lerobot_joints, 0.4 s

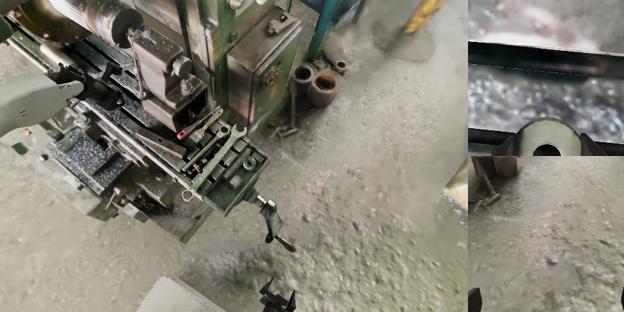R joints 23 -4 -1 82 -3 9 0, 440 -264 -368, 93 -3 -37, -3 -100 2, 89. L joints 97 76 -112 -86 104 51 -12, 639 544 30, 39 -1 -92, -3 -100 0, 39. Torso joints -243. Base. Camera 383 -69 820, 33 20 -92, 52 -86 0
{"right_j1.pos": 22.9, "right_j2.pos": -3.6, "right_j3.pos": -1.3, "right_j4.pos": 82.3, "right_j5.pos": -3.2, "right_j6.pos": 8.8, "right_j7.pos": -0.1, "right_grip.pos": 99, "left_j1.pos": 96.9, "left_j2.pos": 75.7, "left_j3.pos": -111.8, "left_j4.pos": -86.1, "left_j5.pos": 104.0, "left_j6.pos": 51.1, "left_j7.pos": -12.2, "left_grip.pos": 44, "t1.pos": -243.0, "forward.pos": 0.0, "left.pos": 0.0, "turn_left.pos": 0.0}

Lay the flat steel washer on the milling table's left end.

{"right_j1.pos": 22.9, "right_j2.pos": -3.6, "right_j3.pos": -1.3, "right_j4.pos": 82.3, "right_j5.pos": -3.2, "right_j6.pos": 8.9, "right_j7.pos": -0.1, "right_grip.pos": 99, "left_j1.pos": 87.6, "left_j2.pos": 74.9, "left_j3.pos": -100.6, "left_j4.pos": -84.4, "left_j5.pos": 101.3, "left_j6.pos": 50.8, "left_j7.pos": -11.8, "left_grip.pos": 0, "t1.pos": -243.0, "forward.pos": 0.0, "left.pos": 0.0, "turn_left.pos": 0.0}
